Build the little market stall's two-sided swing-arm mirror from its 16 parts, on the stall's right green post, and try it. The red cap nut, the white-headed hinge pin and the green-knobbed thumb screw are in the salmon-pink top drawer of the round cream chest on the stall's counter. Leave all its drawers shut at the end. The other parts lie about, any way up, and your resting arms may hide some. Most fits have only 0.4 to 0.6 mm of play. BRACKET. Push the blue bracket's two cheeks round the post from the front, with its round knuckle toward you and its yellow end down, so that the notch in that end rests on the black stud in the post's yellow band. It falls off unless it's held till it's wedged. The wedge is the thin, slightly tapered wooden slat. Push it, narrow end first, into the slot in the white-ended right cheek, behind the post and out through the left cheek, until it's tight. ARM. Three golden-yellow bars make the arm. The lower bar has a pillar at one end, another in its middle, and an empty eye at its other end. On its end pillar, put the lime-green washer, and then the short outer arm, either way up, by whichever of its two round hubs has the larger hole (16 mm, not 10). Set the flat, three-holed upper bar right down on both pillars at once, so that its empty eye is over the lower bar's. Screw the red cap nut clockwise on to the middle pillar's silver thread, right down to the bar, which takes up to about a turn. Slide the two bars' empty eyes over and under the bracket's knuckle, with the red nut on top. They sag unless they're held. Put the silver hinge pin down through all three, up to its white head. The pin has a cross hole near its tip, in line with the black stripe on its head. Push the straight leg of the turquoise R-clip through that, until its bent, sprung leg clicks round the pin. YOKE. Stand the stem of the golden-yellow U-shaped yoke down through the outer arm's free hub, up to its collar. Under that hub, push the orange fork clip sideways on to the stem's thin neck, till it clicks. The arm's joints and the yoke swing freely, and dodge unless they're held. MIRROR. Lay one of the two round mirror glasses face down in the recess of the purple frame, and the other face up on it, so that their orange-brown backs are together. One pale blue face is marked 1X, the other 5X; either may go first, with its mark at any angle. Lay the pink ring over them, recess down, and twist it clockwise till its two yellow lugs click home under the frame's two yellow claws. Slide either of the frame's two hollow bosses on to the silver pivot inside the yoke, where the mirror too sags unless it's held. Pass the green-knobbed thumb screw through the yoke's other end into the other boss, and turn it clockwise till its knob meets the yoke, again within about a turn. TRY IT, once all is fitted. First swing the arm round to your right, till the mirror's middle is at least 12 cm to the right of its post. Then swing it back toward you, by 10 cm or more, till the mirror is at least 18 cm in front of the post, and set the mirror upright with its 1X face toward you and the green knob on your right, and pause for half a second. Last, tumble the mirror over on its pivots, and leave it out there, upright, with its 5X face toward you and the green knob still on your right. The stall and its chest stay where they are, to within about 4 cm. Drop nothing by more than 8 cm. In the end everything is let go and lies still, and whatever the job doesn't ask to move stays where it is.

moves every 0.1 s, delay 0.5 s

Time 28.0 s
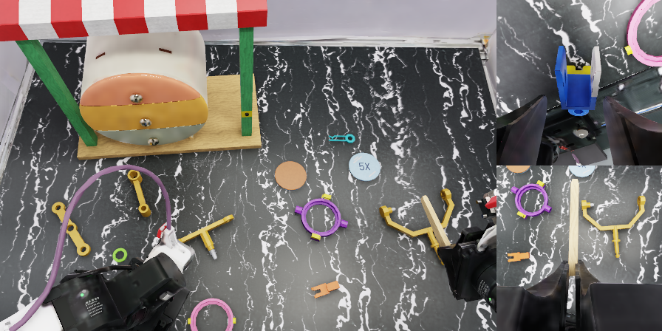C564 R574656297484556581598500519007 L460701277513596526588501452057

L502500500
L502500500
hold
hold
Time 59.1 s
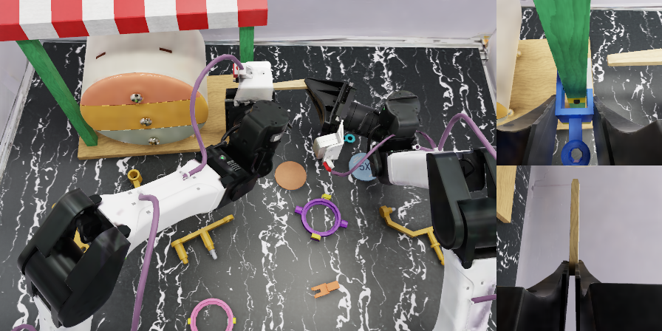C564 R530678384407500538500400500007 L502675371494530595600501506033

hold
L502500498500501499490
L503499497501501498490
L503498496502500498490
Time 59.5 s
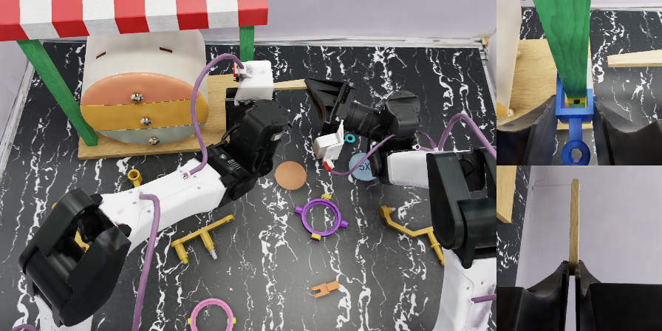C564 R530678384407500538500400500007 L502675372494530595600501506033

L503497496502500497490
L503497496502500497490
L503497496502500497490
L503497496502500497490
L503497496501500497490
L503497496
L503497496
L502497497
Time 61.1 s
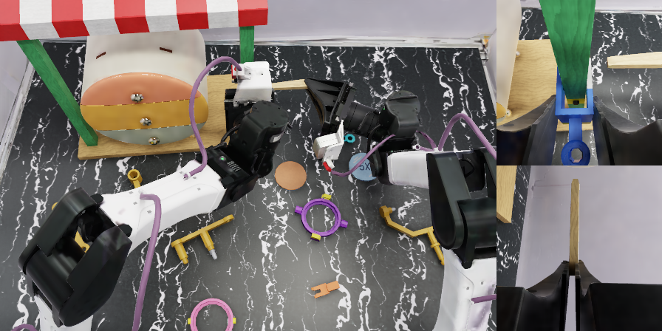C564 R530678384407500538500400500007 L502675372494529596600499507033

L500498501500499502490
L499498504
L497498507
L497498507
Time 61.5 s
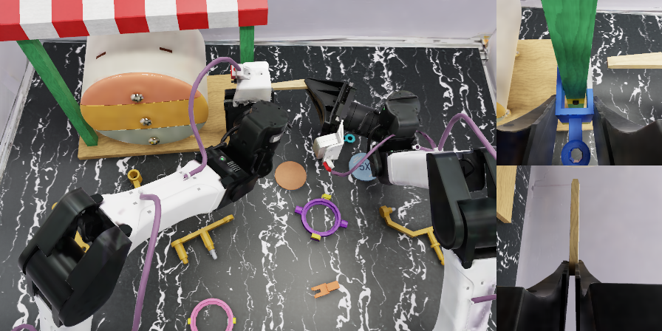C564 R530678384407500538500400500007 L502675372494529596600498507033

L497498509
L497498510
L497497512
L498497513
L499497514
L498497516
L498497518
L498498519
L498499519
L498499518
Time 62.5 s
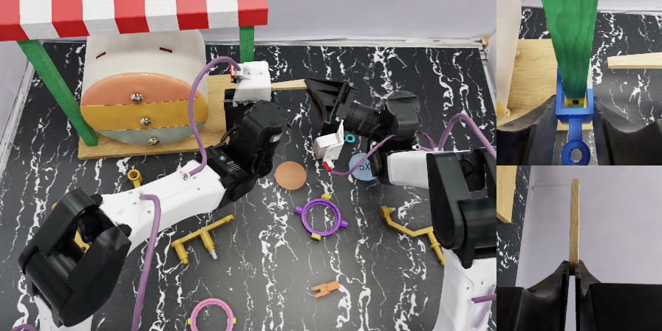C564 R530678384407500538500400500007 L502675372494529596600498507033

L498499518
L498499518
L498499518
L498499518
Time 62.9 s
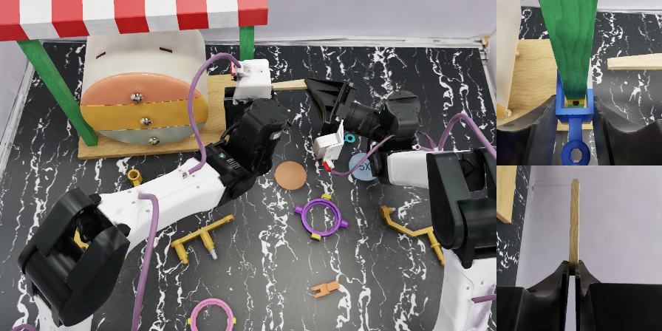C564 R530678384407500538500400500007 L502675372494530595600498507033

L499500515
L499502509
L500503503
L500503500
L500503499
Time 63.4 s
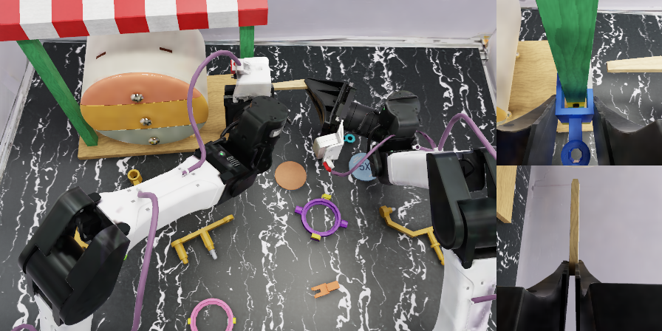C564 R530678384407500538500400500007 L502674374494530595600498507033

L500503498
L500503498
L500503498
L500503498
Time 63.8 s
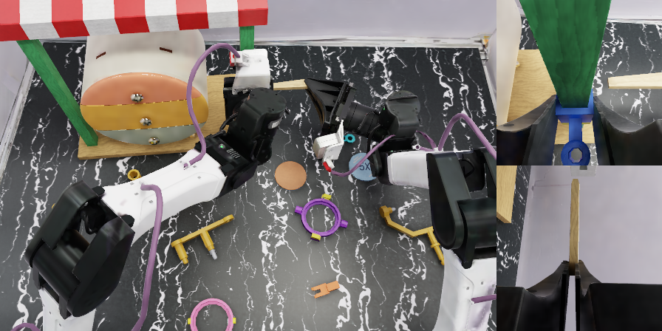C564 R530678384407500538500400500007 L502674377494528596600498507033

L500503498
L500503498
L500502499
L500502499
L499502499
L499502499
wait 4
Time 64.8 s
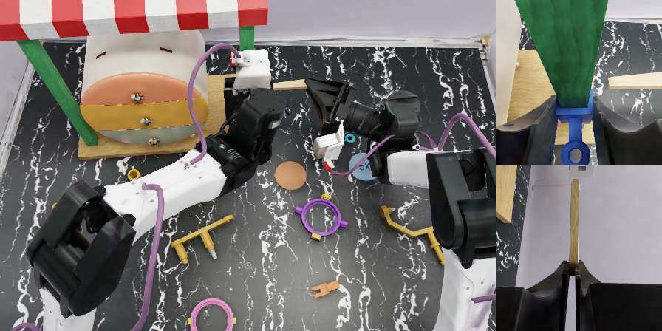C564 R530678384407500538500400500007 L502674377494528596600499507033

L500502499
L501504499500501500490
L501505499
L501507499
L501507499
L501508499
L501509499
L501510499
L501510499
L501510499
L501509499
L501509499
L501508499
L501504499
L501503499
L501503499
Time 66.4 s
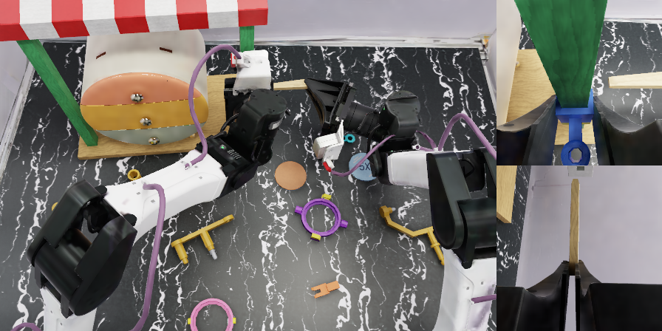C564 R530678384407500538500400500007 L502675377493528596600498507033

L501503499
R497500499 L502502499
R494500499500499500494 L502502498
R494501499 L502502498499501500490
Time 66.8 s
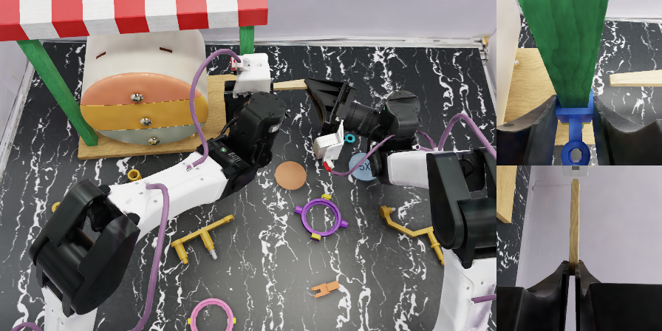C564 R530678384407500538500400500007 L502676377493527596600498508033

R492500499 L501503499
R492500500 L501503499
R492500500 L501504498
R492500501 L500505498
R494499502 L501505498
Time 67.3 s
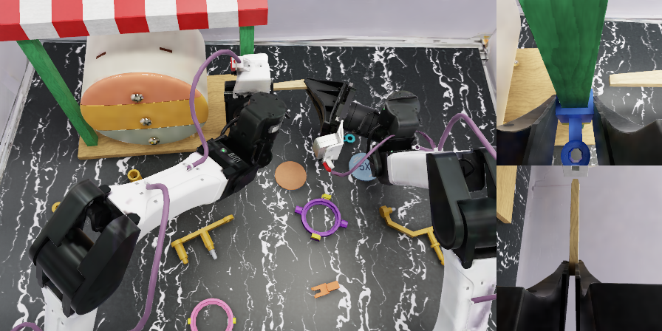C564 R530678384407500537500400500007 L502676377493527596600498508033

R497498502 L500505498
R499498503 L500505499
R500498504 L500504499
R499498504 L500504499
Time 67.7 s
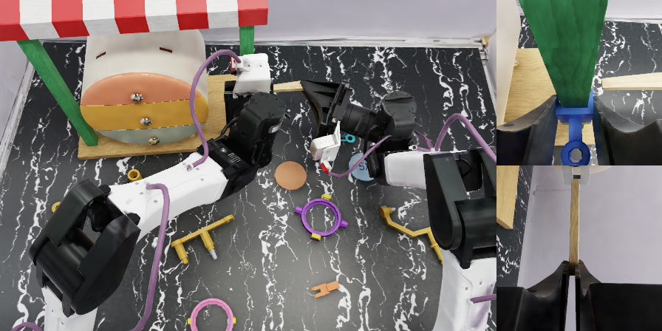C564 R527678383407500536500400500007 L502676377493527596600498508033

R499498503 L500505499
R499497503 L500504499
R499496502 L500504499
R499497502 L500505499
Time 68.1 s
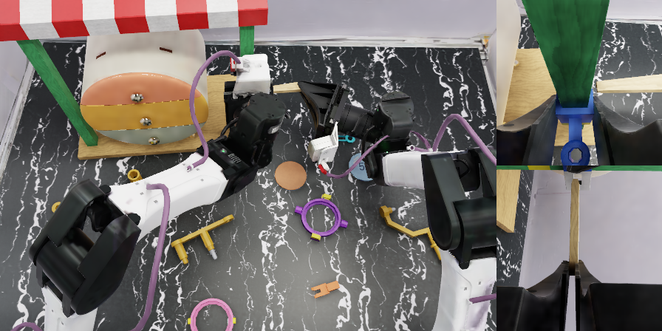C564 R527678383407500536500400500007 L501676377493526596600498508033

R499497501 L500504499
R499497501 L500504499
R500498500 L500504499
L501504499
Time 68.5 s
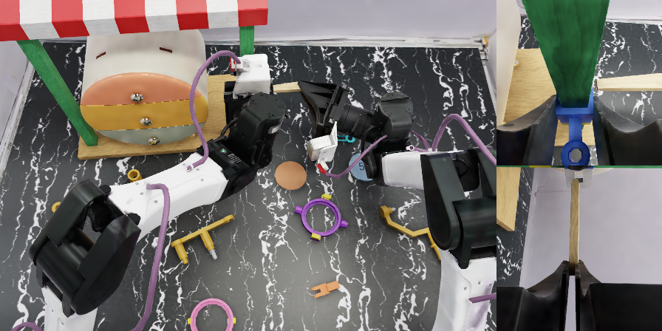C564 R527679383407500537500400501007 L501676377493526596600498508033

L501504498
L501504499
L500504499
L500504499
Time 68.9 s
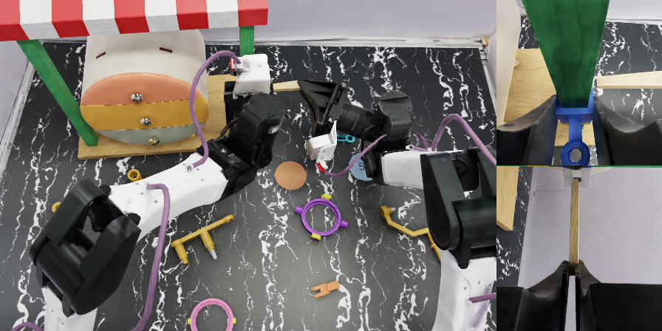C564 R526678384407500537500400500007 L501676377493526596600498508033

L500504499
L500504499
L500504499
R499499500 L500504499
R497498500 L500504499
R497498500 L500504499
R497498500 L501504499
R498499499 L501504498
R498500499 L500504499
L500504499
L500504499
L500504499
L500504499
L500504499
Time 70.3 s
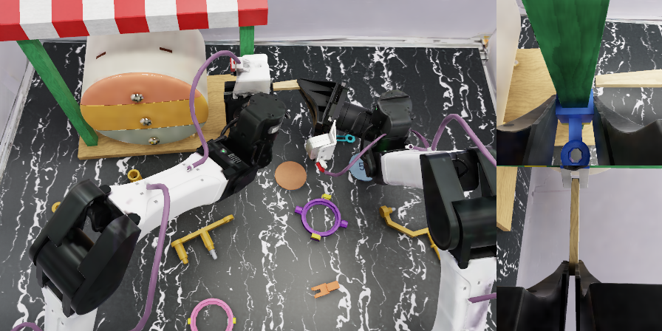C564 R526678384407500536500400500007 L501676377493526596600498508033

R499500501 L501504499
R498500500 L500504499
R498500500 L500504499
R498499500 L500504499
L501504499
L501504499
L500504499
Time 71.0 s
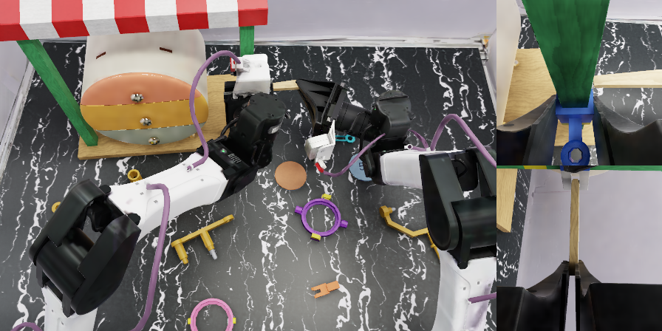C564 R526678384407500537500400500007 L501676377493526596600498508033

L500504499
L500504499
L500504499
R498499500 L500504499
R496499500 L500504499
R494499499 L501504499
R494499499 L501504499
R496500499 L501504499
L500504499
L500504499
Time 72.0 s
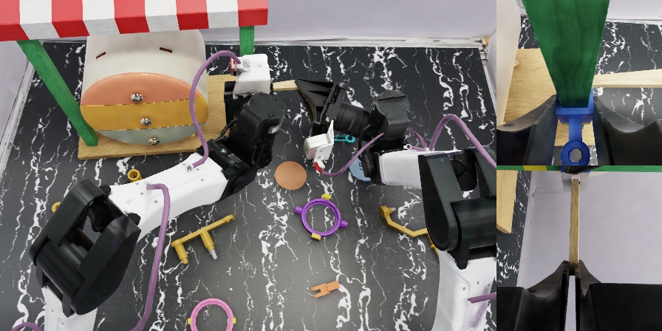C564 R525678384407500537500400500007 L501676377493526596600498508033

L500504499
L500504499
L500504499
L500504499
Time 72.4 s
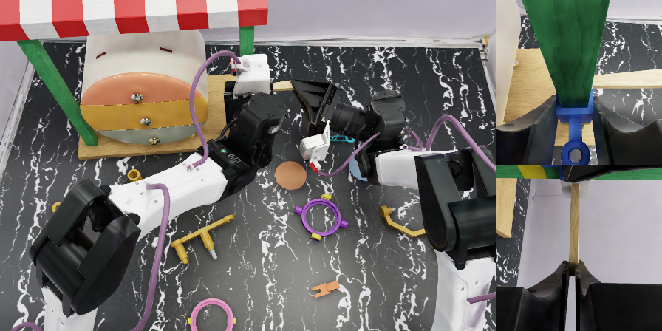C564 R523678383407500536500400500007 L501676377493526596600498508033

L500504499
R496500499 L500504499
R491500499 L500504499
R486500498 L500504499
R484500497 L500504499
R484500498499500500494 L501504499
R486500499 L501504499
R490500500 L501504499
R491500500 L500504499
R492500499 L500504499
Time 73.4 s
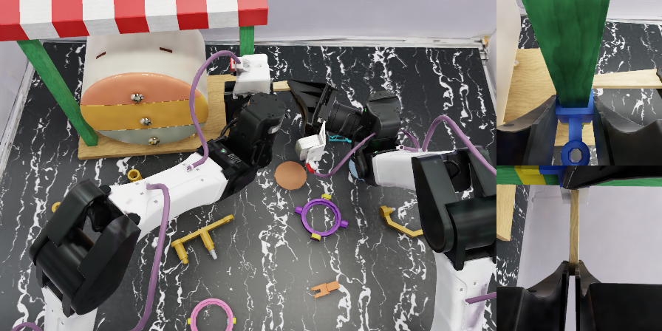C564 R520678383407500536500400500007 L501676377493526596600498508033

R491500499 L500504499
R490500499 L500504499
R490500499 L500504499
R490500499 L500504499
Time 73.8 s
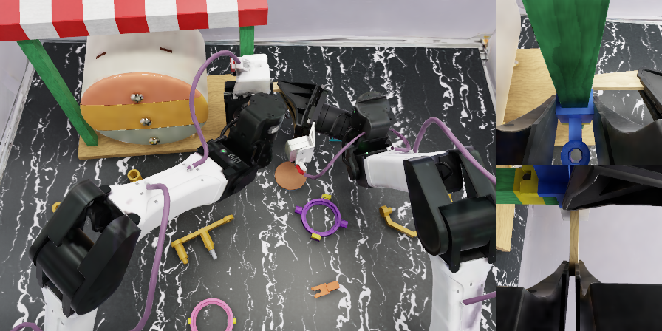C564 R516678382407500536500400501007 L501676377493526596600498508033

R492500499 L500504499
R494500499 L500504499
R495500499 L500504499
R495500499 L501504499
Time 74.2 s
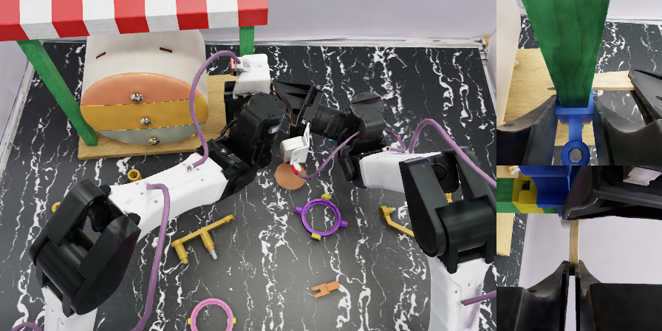C564 R514678382407500537500400501007 L501676377493526596600498508033

R495500499 L501504499
R495500500 L501504499
R495500500 L500504499
R496500500 L500504499
R497500500 L500504499
R497500500 L500504499
R497500500 L500504499
R494499496500497500494 L504502499500502499490
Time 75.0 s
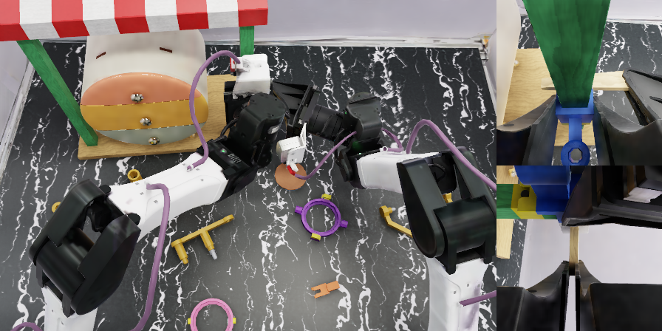C564 R513678382407501537500400501008 L501676377493526596600498508033

R491499492500493500494 L508499499500503498490
R487500488500490500494 L511499498500505497490
R483500484501488500494 L515498498501506496490
R486500485501489500494 L515498498501506496490
R487499485501490500494 L514498498501506496490
R487499485501490500494 L514498498501506496490
R487499485501490500494 L514498498501506496490
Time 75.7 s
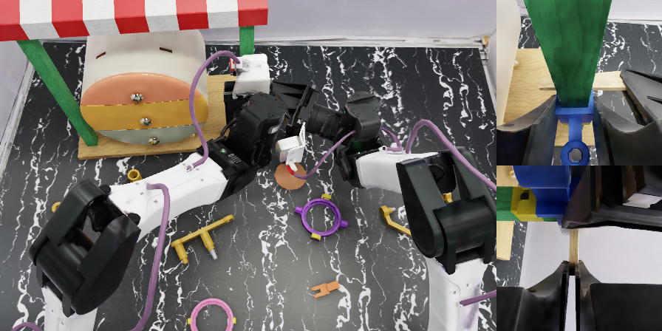C564 R512678382407501536500400501007 L501676377493526596600497508033

R487499485501490500494 L514498498500506496490
R487499485501490500494 L514498498500506496490
R487499485501490500494 L515498498500506496490
R487499485501490500494 L514498498500506496490
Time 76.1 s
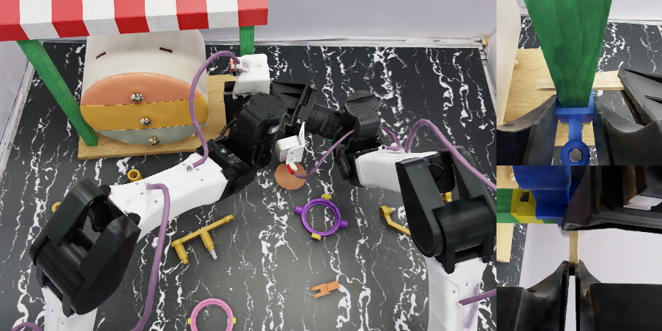C564 R512678382406501535500400501007 L501676377493526596600497508033

R486499484501488500494 L514498498500506496490
R484499482501487500494 L514498498500506496490
R483499480501486500494 L514498498500506496490
R482500478500484500494 L514498498500506496490
R481499477500483500494 L514498498500506496490
R480499475500482500494 L515498498500506496490
R479499473500481500493 L515498498500506496490
R478499472500480500493 L514498498500506496490
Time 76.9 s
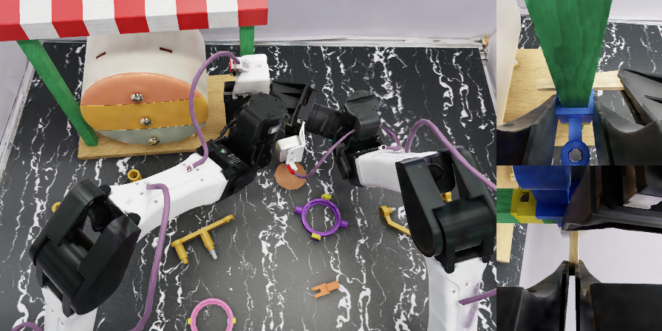C564 R512678382406501535500400501008 L501676377493526596600497508033

R477499470500479500493 L515498498500506496490
R476499469500478500493 L514498498500506496490
R476499469500479500493 L514498498500506496490
R476499469500480500493 L514498498500506496490
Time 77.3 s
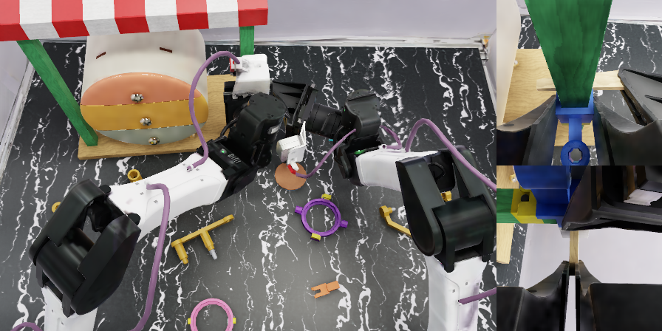C564 R512678382406501534500400501008 L501676377493526596600497508033

R476499469500481500493 L515498498500506496490
R476499469500481500493 L514498498500506496490
R476499469500481500493 L514498498500506496490
R476499469500481500493 L514498498500506496490
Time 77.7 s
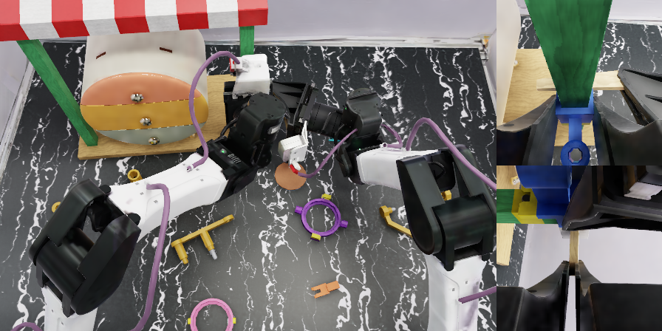C564 R512678382405501531500400501008 L501676377493526596600497508033

R476499469500481500493 L514498498500506496490
R476499469500481500493 L514498498500506496490
R476499469500481500493 L514498498500506496490
R476500469500481500493 L514498498500506496490
R476500468500481500493 L514498498500506496490
R476500468499481500493 L514498498500506496490
R476500468499481500493 L514498498500506496490
R476501467499480500493 L514498498500506496490
R476501467499480500493 L514498498500506496490
R476501467499480500493 L514498498500506496490
R476501466499480500493 L514498498500506496490
R476501466499480500493 L514498498500506496490
R476502466499480500493 L514498498500506496490
R476502465499479500493 L514498498500506496490
R476502465499479500493 L514498498500506496490
R476502465499479500493 L514498498500506496490
R476502465499479500493 L514498498500506496490
R476502465499479500493 L515498498500506496490
R476502465499480500493 L514498498500506496490
R476502465499480500493 L514498498500506496490
R476502465499480500494 L514498498500506496490
R476502465499479500493 L514498498500506496490
R477502465499480500493 L515498498500506496490
R477502464499480500493 L514498498500506496490
R477502464499480500493 L514498498500506496490
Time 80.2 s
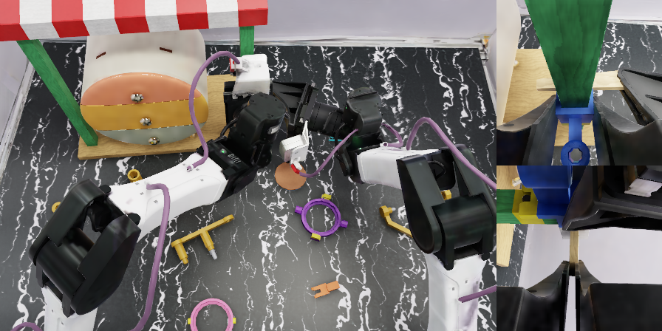C564 R511678382405500530500400500008 L501676377493526596600497508033

R478502463499480500493 L514499498500506496490
R478502463499481500494 L514498498500506496490
R478502462499481500493 L514498498500506496490
R479502462499481500494 L514498498500506496490
R479502462499481500494 L514498498500506496490
R480502461499481500493 L515498498500506496490
R480502461499482500493 L514498498500506496490
R480502461499481500493 L514498498500506496490
R480502461499481500493 L514498498500506496490
R480503461499481500493 L514498498500506496490
R480502461499482500493 L515498498500506496490
R480502461499481500493 L514498498500506496490
R480502461499482500493 L514498498500506496490
R480503461498482500493 L514498498500506496490
R480502461499482500493 L514498498500506496490
R484501473500486500514 L514498498500506496490
R488500485501490500508 L514498498500506496490
R488500485501490500507 L515499498500506496490
R498499494501494500500 L514498498500506496490
R511503497 L515499498500506496490
R517503497 L514498498500506496490
R524503494 L514499498500506496490
R529504491 L515498498500506496490
R537504489 L515498498500506496490
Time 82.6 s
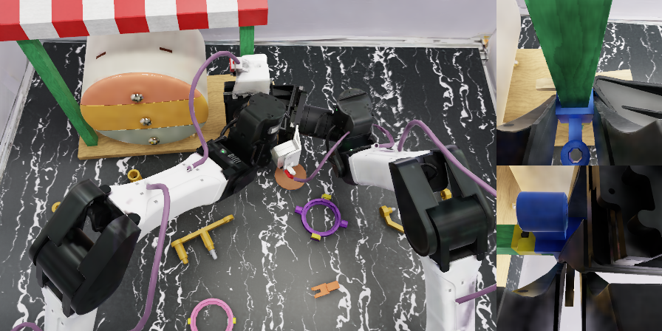C564 R505677378403500523500400499016 L501676377493526596600497508033

R540502490 L514498498500506496490
R538497490 L515498498500506496490
R530494492 L514498498500506496490
R526489491 L514499498500506496490
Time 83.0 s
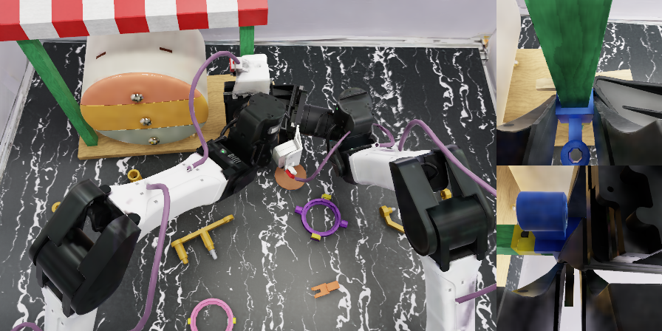C564 R506677377402500521500400499016 L501676377493526596600497508033

R523486491 L515499498500506496490
R524487490 L515499498500506496490
R525488491 L515498498500506496490
R525489492 L514498498500506496490
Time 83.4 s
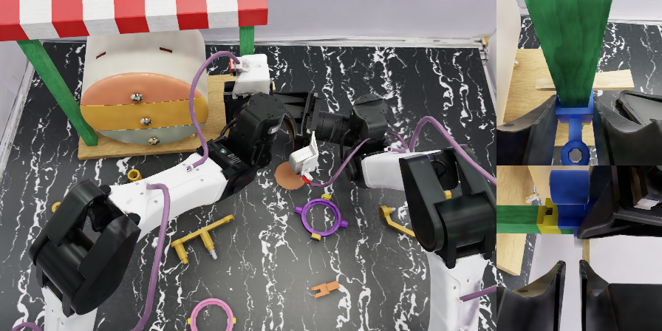C564 R514682376402501521499400502016 L501676377493526596600497508033

R524490492 L514498498500506496490
R524491492 L514499498500506496490
R521491492 L514499498500506496490
R518491492 L514499498500506496490
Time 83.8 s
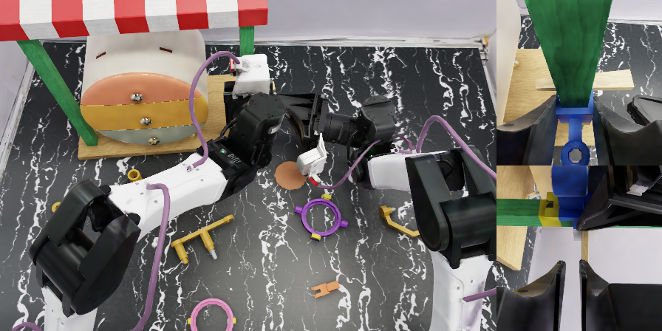C564 R517680375402501520499400500016 L501676377493526596600497508033

R515490493 L515499498500506496490
R514490493 L515499498500506496490
R514491493 L514499498500506496490
R514491493 L514499498500506496490
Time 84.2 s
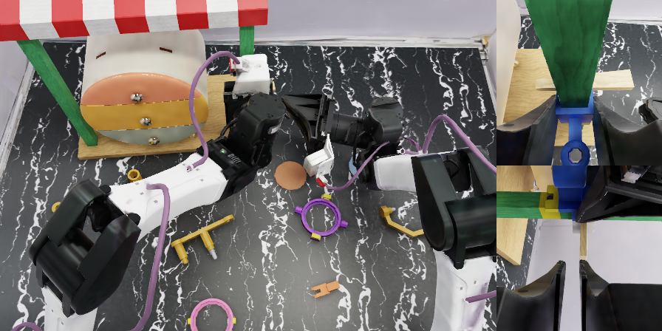C564 R520680375402501520499400500016 L501676377493526596600497508033

R513492495 L514498498500506496490
R509494498 L514499498500506496490
R503499498 L514499498500506496490
R499503498 L514499498500506496490
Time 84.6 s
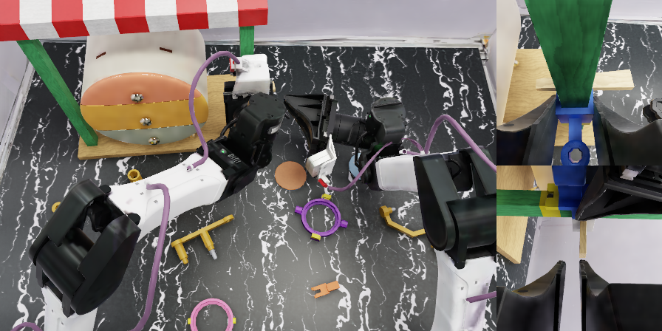C564 R520680374402500520499400499016 L501676377493526596600497508033

R498504499 L515498498500506496490
R498502500 L515499498500506496490
R499502501 L515499498500506496490
R499502501 L515499498500506496490
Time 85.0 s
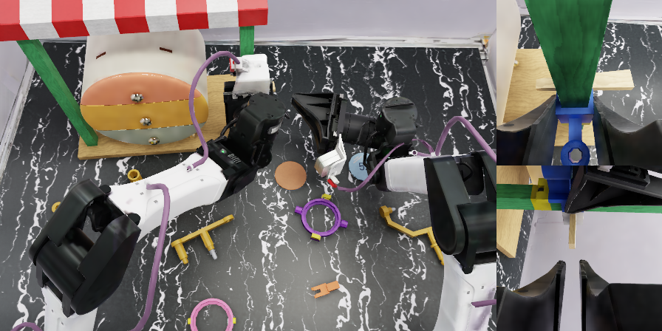C564 R524677373402500520500400498016 L501676377493526596600497508033

L514498498500506496490
L514499498500506496490
L515499498500506496490
R511497486487509501500 L507499499500503498490
R523493471475516503500 L500500499500501500490
R533487458464523505500 L501500499500501500514
R537477460462527506500 L501500499500501500514
R540480464460530508500 L502500499500501500514
R544493465456532509500 L500493501
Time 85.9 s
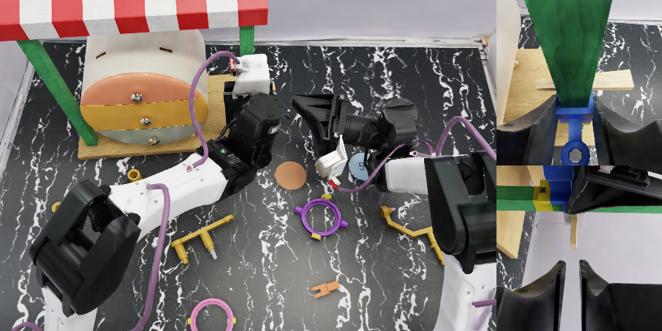C564 R524678372402500520500400501016 L501676377493526596600497508033

R546506463452533510500 L499483503505497498500
R546511462450534511500 L498480502505496498500
R546513459450534512500 L499474497505496498500
R547516456450535514500 L500467492505496498500
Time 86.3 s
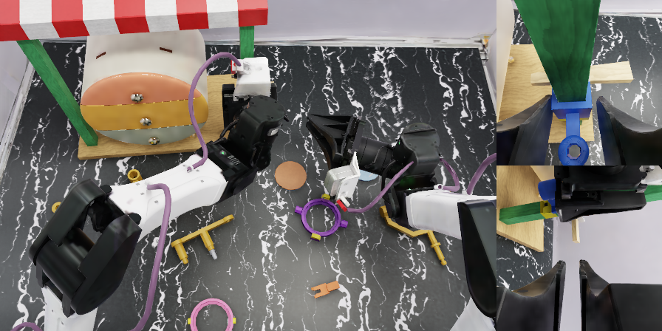C564 R532668355408503538509405529016 L502680376496530595600499504045

R548522452449536515500 L500461487505497498500
R548526449449537515500 L500454484505497497500
R547525448450539516500 L502457474502500498540
R547516447453540516500 L505466464498503499540
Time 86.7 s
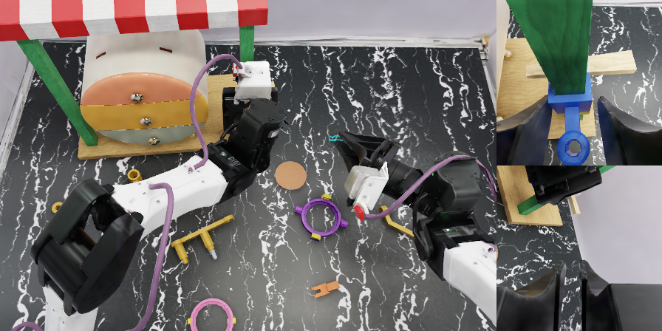C564 R543660341421510561532422554016 L502681376496531595600499505046

R548508446458542517500 L511486447492508502532
R549507444460543517500 L514505435486512505506
R549507441462544517500 L517519427482516507500
R548504439464545517500 L519525424479518508500
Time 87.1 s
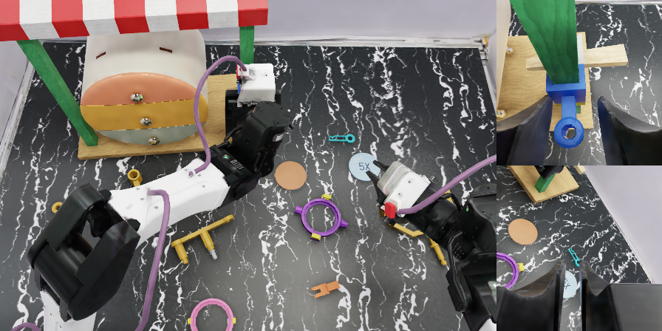C564 R554659325440524576561452563016 L504676371496531595600500504057

R534509455472533512500 L521531440474520508500
R519511471481520508500 L523535458470522508500
R507513486488509504500 L520530486472518506500
R503508494493504501500 L520523507476515504500
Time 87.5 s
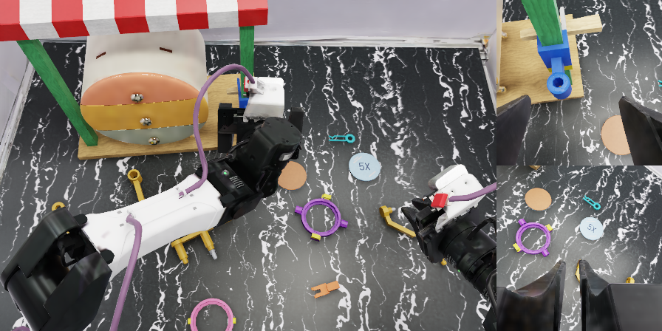C564 R567654309465540585588483544016 L509676354506541591600503492089

R502502499497502500500 L513516515482511503500
R503499502 L507510515487509503500
R502497503 L506504512490508502500
R501497504 L508500512492508501500
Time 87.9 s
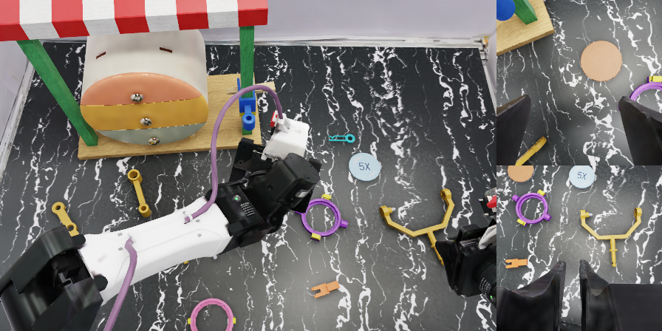C564 R574656297483555582598500521016 L517687338519564574595507470089

R501497503 L508499514494508501500
R501497503 L506500515494507501500
R500497502 L505500515495506501500
R500497501 L505499515495506501500
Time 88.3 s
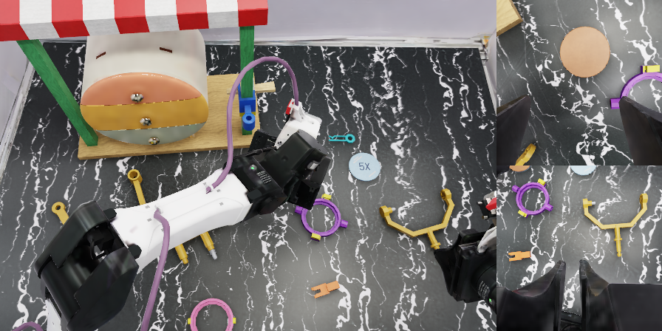C564 R574657296484557580598502519016 L520695342522577560592503461089

R500498501 L505499515495506501500
L505499515495506501500
L504499515495506501500
L503500515494506502500
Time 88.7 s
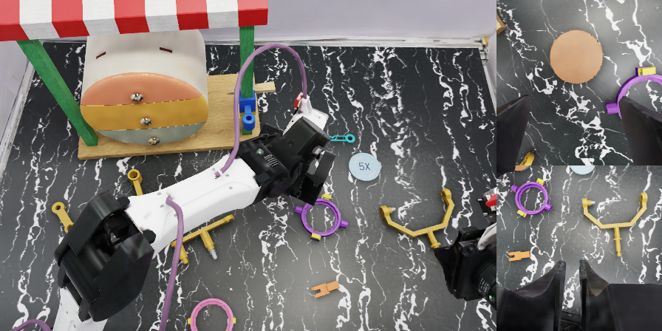C564 R575657297484558580598502518016 L523697344525582552590501456089

L501497511496505502500
L499495508498503501500
L496493504
L498491505
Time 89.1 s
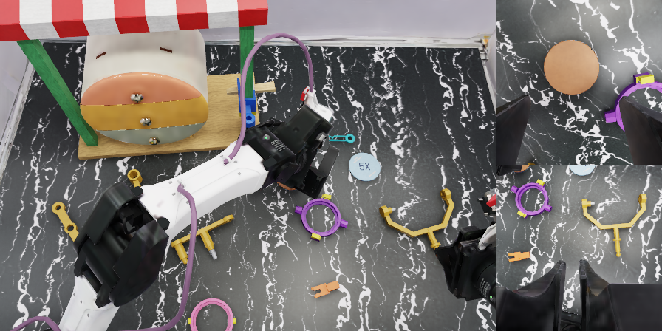C564 R575656297484557580598502518016 L525699347526585546588499453089

L498490507
L499490508503501500500
L499490508503501500500
L499492507
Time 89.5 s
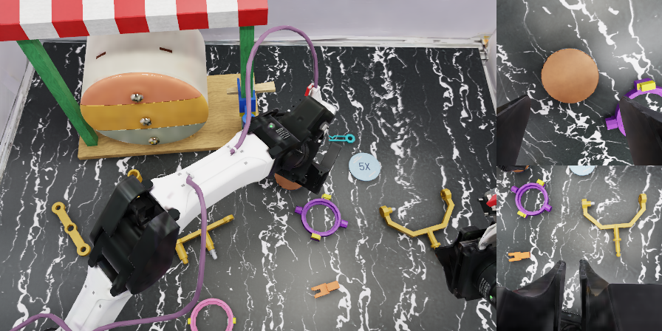C564 R575656297484557580598502518016 L526701348526588540586497450089

L499495504
L499499502
hold
hold
